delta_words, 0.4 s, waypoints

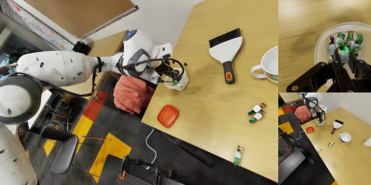R -255 567 533, -1 100 2, -68 -2 74, 20. Camera 631, -54 59 60, 74 67 0

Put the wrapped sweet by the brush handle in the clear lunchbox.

R right 1 down 4 near 2 tipnear 1 tipright 1 close 20
